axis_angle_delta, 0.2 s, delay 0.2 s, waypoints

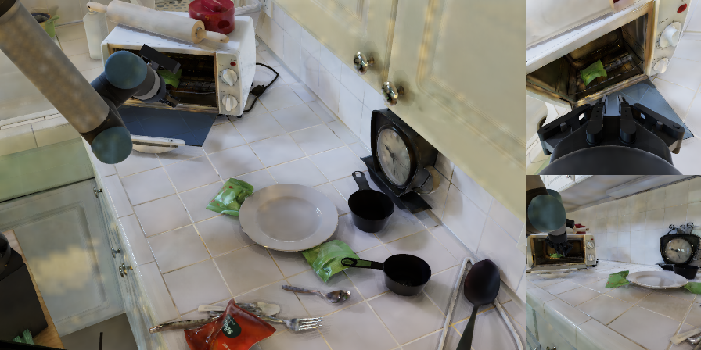R 570 39 110, 64 38 -67, 23 -92 -31, 22. Camera -287 -983 903, 60 50 -62, 63 -78 -1

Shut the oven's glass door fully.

position: -3.9 -11.0 -2.9; rotation: 0.72 0.29 -0.63 45.2; gripper: 2.2
